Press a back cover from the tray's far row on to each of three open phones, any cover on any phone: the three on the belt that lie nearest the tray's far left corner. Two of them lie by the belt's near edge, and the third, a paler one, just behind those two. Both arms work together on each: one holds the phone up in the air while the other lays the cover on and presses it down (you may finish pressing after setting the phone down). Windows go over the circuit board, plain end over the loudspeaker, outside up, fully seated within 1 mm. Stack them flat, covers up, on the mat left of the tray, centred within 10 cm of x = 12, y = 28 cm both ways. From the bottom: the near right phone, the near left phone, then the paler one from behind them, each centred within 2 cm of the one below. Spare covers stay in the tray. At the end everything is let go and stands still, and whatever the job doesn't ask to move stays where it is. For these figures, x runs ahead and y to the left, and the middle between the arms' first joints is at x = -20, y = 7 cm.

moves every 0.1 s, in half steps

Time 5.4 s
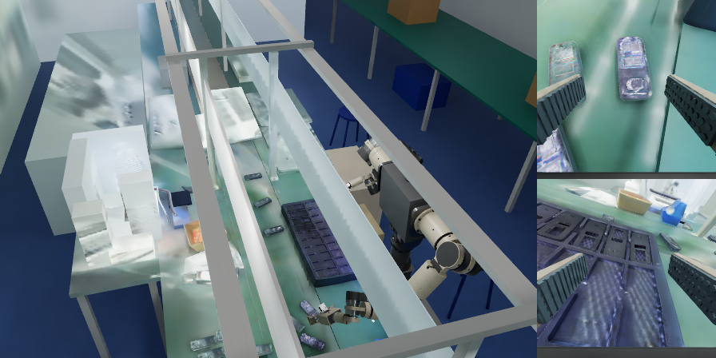C537 R571917756410538477466474590076e705876787 L551931570463571559585500553076e641885539

hold
hold
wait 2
R498500501498502500500e499502498
R491500504494508499500e495508495
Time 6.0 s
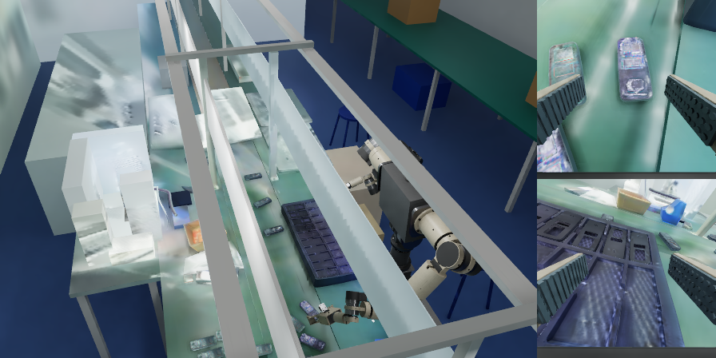C537 R571917756410538478466474590076e705876787 L551931570463571559585500553076e641885539

R481498510488514497500e490518489
R474498514480520497500e484526482
R468496515472526495500e479534476
R463498518468532494500e472540473
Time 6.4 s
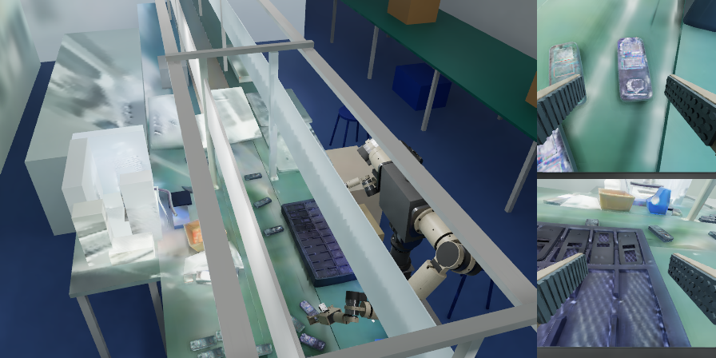C537 R565917760409539488483491598076e700883782 L551931570463571559585500553076e641885539

R461496515462536495500e467544467
R459496515456538495500e459546463
R460494511452542495500e452548460
R462494505448544496500e445550454
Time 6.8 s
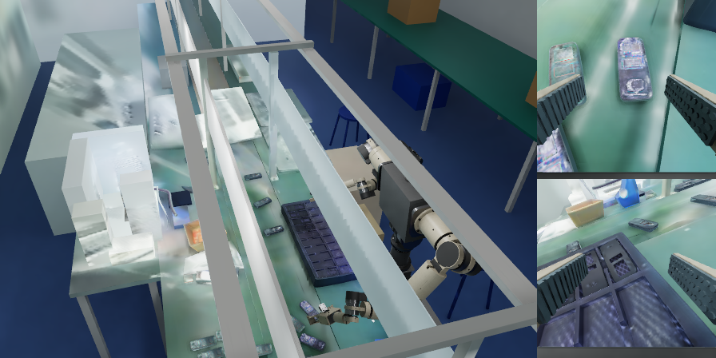C537 R556917763409541503514525596076e691893774 L551931570463571559585500553076e641885539

R464492497443544497500e442546451
R469494492440544494500e436544450
R474492481437542495500e431538446
R476490472437542495500e429532446
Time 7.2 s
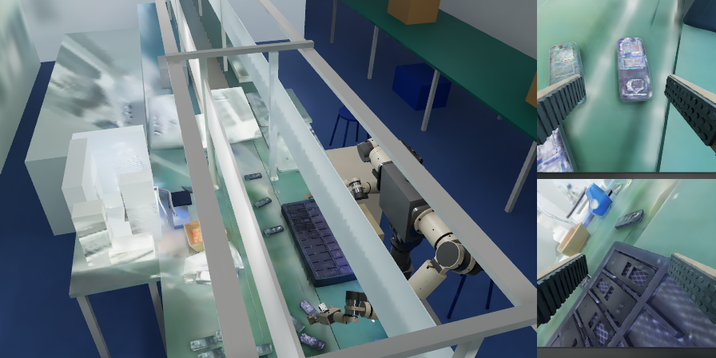C537 R551916761414549513545562565076e677901763 L551931570463571559585500553076e641885539

R482488465437542495500e425528445
R486484457439540496500e427520445
R491482451442538494500e425514445
R497478446444534493500e426508447
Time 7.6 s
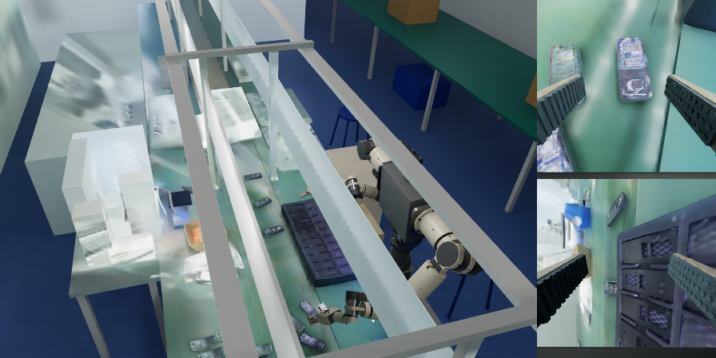C537 R549914752421560513561578515076e662905752 L551931570463571559585500553076e641885539

R501476445446532493500e430502450
R505474444450530494500e433496453
R509474445454526493500e439492454
R511472447459524492500e441488457
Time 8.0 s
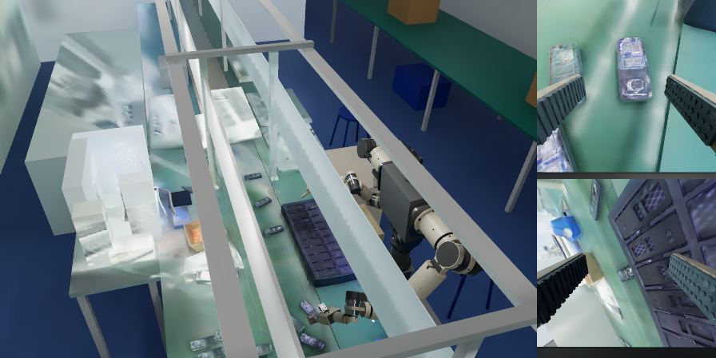C537 R551909741427568507565571473076e648905742 L551931570463571559585500553076e641885539

R514472452465522492500e445486462
R514476458471518493500e455486466
R512478466477514494500e465486473
R511482472481512495500e472488479
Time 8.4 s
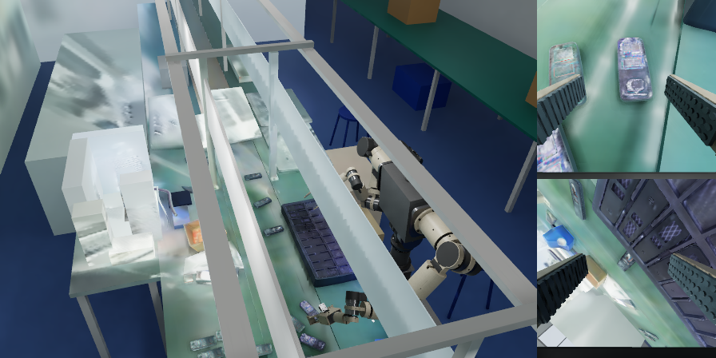C537 R554904733432573502563560450076e640902736 L551931570463571559585500553076e641885539

R507486479486508497500e479492485
R505492489492504498500e488494491
R501496494e497498497
hold
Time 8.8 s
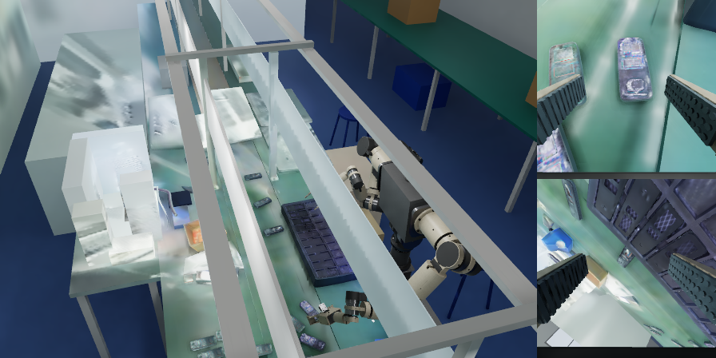C537 R555903731433574500562556445076e637901734 L551931570463571559585500553076e641885539

hold
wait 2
R499504498500500498500e496500499
R493514496498506493500e484498496
R483524494493514488500e471494493
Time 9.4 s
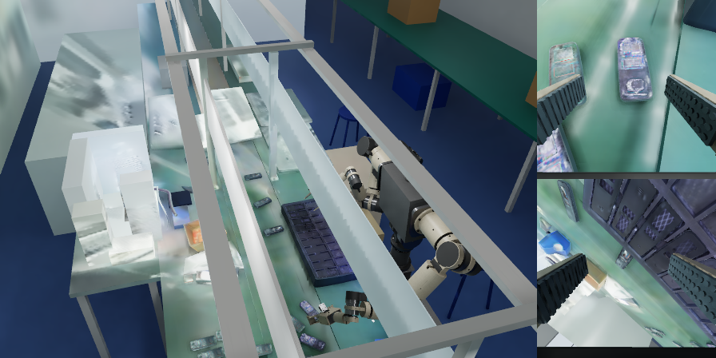C537 R554905731436577501562553442076e634900733 L551931570463571559585500553076e641885539

R476534490490520481500e458488488
R475542486487526476500e448484485
R475544484486530472500e442480484
R480546481485534470500e438474483
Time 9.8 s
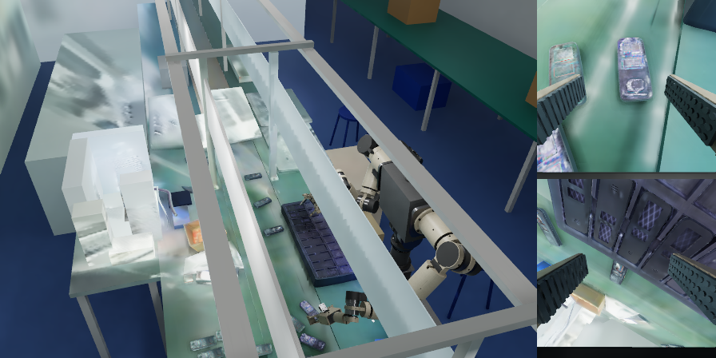C537 R549915727453588505557535425076e623897730 L551931570463571560585500553076e641885539

R485544476483536467500e438470483
R493540471484534463500e439466481
R500532467486534464500e443462482
R507524465488532466500e448462483
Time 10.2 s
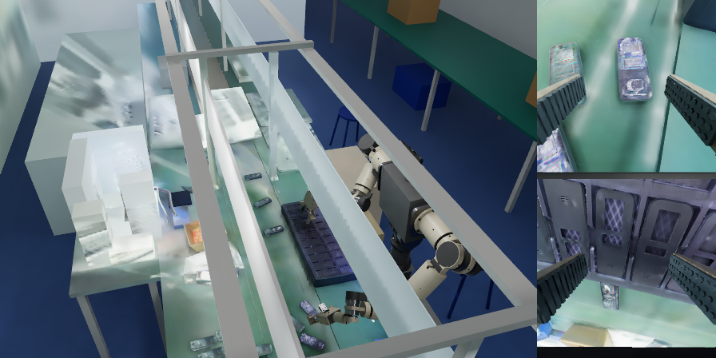C537 R548923722476597504543514411076e612890727 L551931570463571560585500553076e641885539

R512516466489526469500e458466486
R515508471492520473500e466470488
R512502476495514480500e476476490
R508500485497508489500e487486495
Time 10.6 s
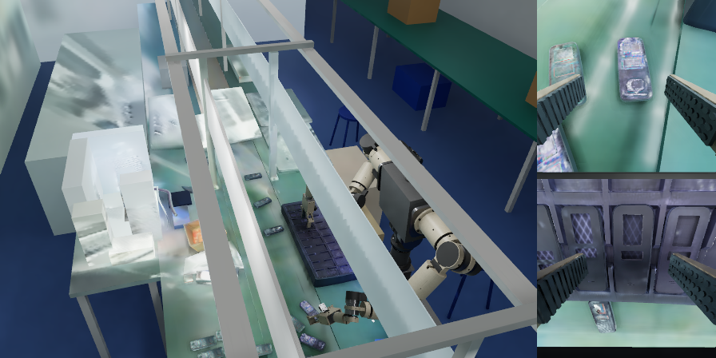C537 R551925715497600500528500404076e604884724 L551931570463571560585500553076e641885539

R503500495e496496499
hold
hold
hold
hold
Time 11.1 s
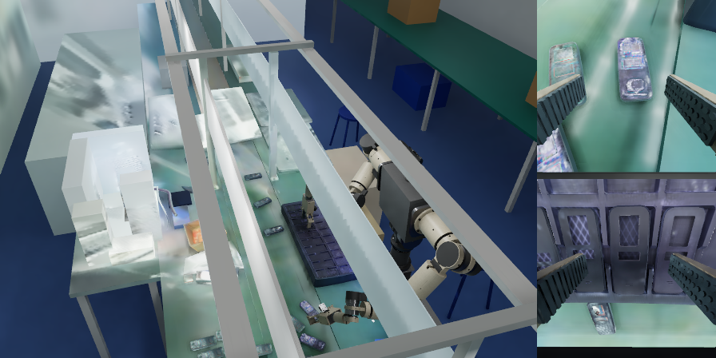C537 R551925715498600499528500404076e604883724 L551931570463571560585500553076e641886540

R499504498500500502475 L502508507500498500482
R495508497498500501475 L503514513500494500481
R495510497496498501481 L504516515500492500486
R495510497e493514527 L504516515500494500500
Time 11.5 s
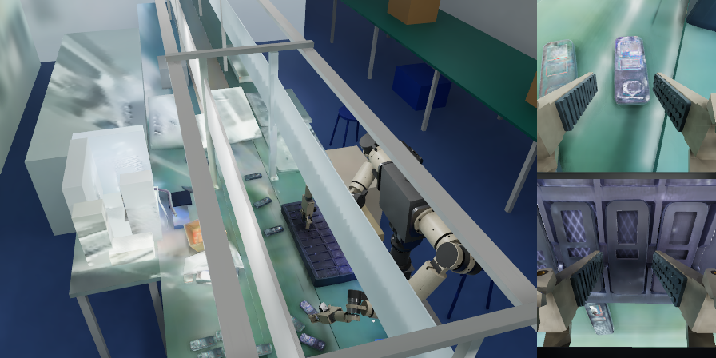C537 R551927714497600497529498404051e604884725 L551934572460571558583501556058e644889542

R497510497496500501500e492516533 L504518515502494500500
R495512503497500503500 L504518515502492500500
R496512499 L504516509
R500510500 L501514502
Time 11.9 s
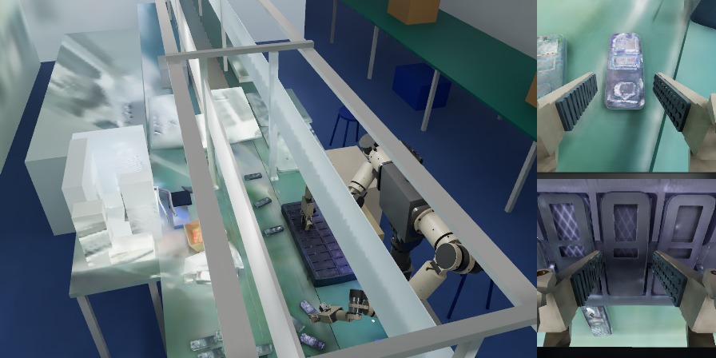C537 R550929713496600495529496404051e604887729 L552937575458570557580500559058e647892545

R500510500e491510527 L500514500
R500510500e488512532 L500514500
R499510506 L502514500
R500510502 L502514500
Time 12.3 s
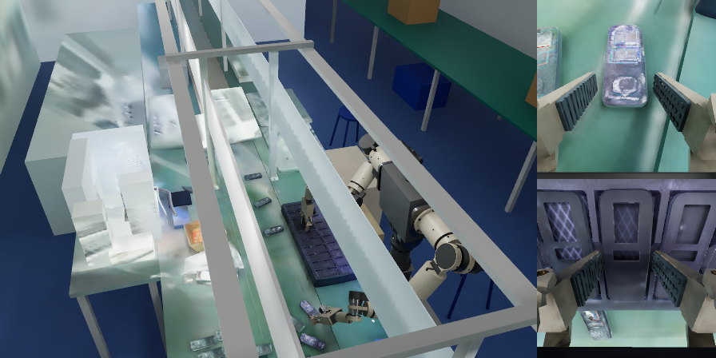C537 R550931713496600495529496404051e603889733 L552940575458570557580501559058e647893545

R500506500 L500508500
Re495502511
R500500500500500500482e495502511 L500500500500500500476
R500500502500500500482 L500500500500500500476
